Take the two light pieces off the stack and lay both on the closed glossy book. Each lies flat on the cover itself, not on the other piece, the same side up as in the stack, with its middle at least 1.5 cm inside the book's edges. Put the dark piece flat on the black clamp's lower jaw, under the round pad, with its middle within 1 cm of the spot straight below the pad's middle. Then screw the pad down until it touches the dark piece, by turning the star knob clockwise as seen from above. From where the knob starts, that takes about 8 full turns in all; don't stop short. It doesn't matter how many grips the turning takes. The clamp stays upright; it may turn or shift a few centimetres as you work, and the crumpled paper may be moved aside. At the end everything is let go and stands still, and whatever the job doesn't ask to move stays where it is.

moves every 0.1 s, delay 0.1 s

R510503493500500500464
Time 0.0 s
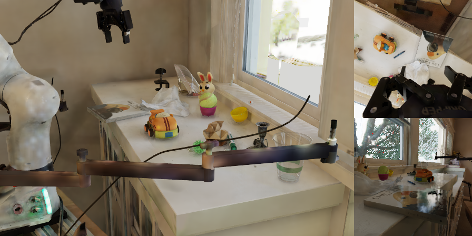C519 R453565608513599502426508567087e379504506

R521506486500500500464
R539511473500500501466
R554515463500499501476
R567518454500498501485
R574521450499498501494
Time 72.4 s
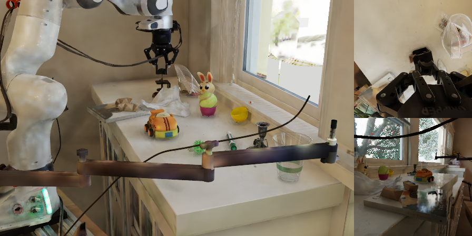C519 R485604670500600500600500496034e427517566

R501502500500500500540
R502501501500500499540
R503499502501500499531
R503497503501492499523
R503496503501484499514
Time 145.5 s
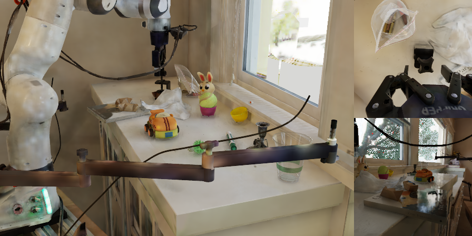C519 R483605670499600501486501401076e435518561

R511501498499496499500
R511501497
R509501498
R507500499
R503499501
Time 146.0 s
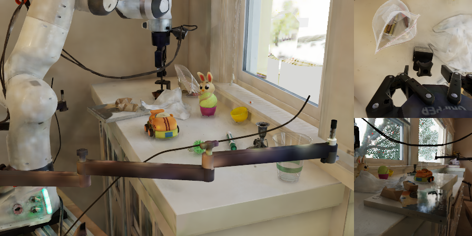C519 R485606669500600500491500400076e436518561

R501498502
R499498502
hold
hold
hold
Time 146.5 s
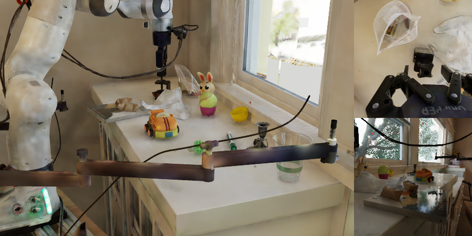C519 R485606670500600500491500400076e437519561

hold
hold
R500500500500501500460
R500500500500501500460
R500500500500501500460
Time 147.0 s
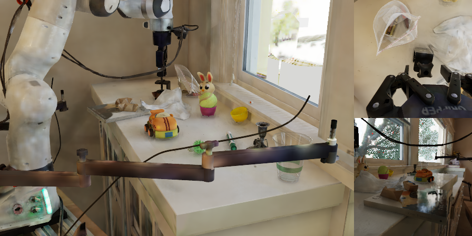C519 R485606669500600500491500400069e437519561

R500500500500501500469
R500500500500501500479
R500500500500501500488
R500500500500509500500
R500500500500517500500
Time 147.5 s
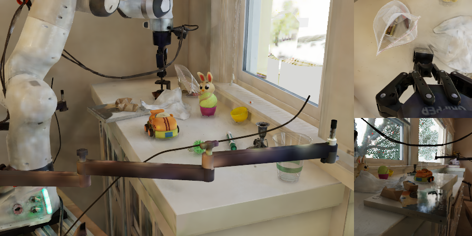C519 R485606669500600500490500400035e437519561

R500500500500539500500
R500500500500558500500
R499500500500571501500
R499500499501577501500
R499500499501580501500
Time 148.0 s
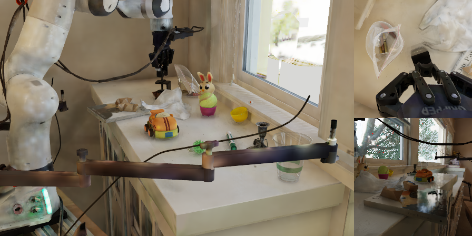C519 R486606670501600499437500422034e435519563

R498499498501578501500
R498498498501558501500
R498497497501559500500
R498496497501565500500
R498496497501574500500
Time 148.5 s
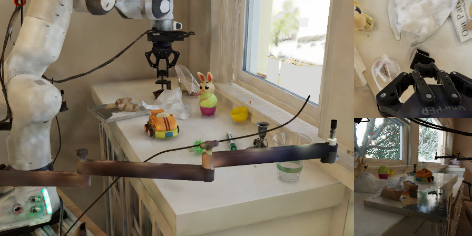C519 R486607670500600499400500498034e433519565

R498496497501578500500
R498496497501578500500
R498495496501558500500
R497495496501559500500
R497495496502565501500
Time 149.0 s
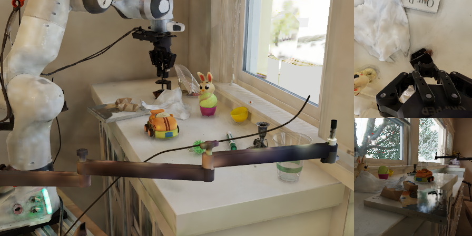C519 R486607671501600499435501576034e431519566

R497495496502574501500
R497495496502576500500
R497496496501557500500
R497496496501558500500
R497496496502564500500
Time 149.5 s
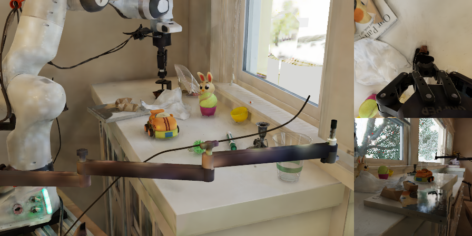C519 R486607671501600498513501599034e429519567

R498496496502574501500
R497496496502575501500
R497496496502556501500
R497496496502557501500
R497497496502564501500
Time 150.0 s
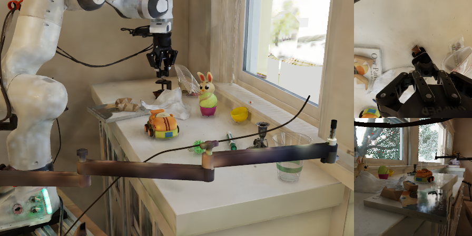C519 R486607671501600498582500558034e427519568

R497497496502574501500
R497497497502554501500
R497498497502533501500
R497499497502516501500
R497499497502509502500
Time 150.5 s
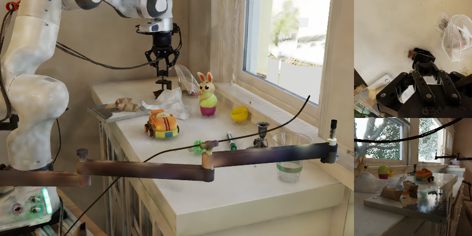C519 R486606671501600498600499497034e425519569

R497499497502505502500
R497499497502503502500
R497499497
R497499497
R497499497
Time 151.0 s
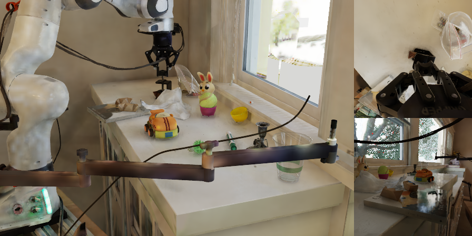C519 R486606670500600499600500491034e425519569

R497499498
R498499499
hold
hold
hold
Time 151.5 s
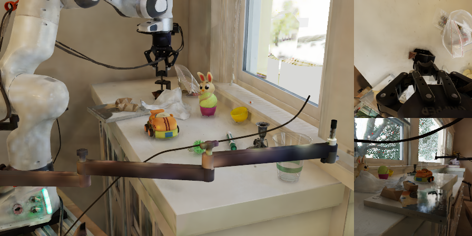C519 R485606669500600500600500491034e424518568

hold
R501501501500500500540
R501502501500500500540
R501502501500500500540
R501502501500499500531
